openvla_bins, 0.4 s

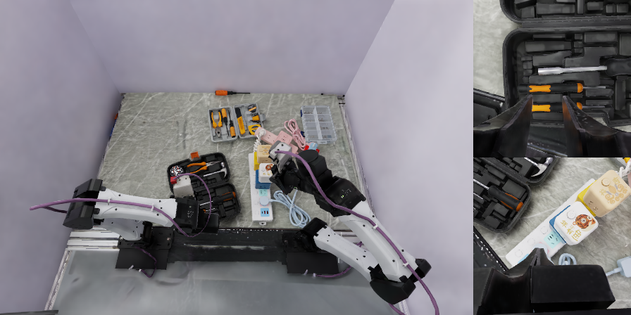R 115 67 808, -63 -17 76, 63 -68 37, 0. L -170 181 896, -17 -24 96, 97 -23 11, 32. Camera 976, 0 -50 -87

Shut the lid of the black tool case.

103 153 131 123 120 104 0 98 138 148 129 122 126 74
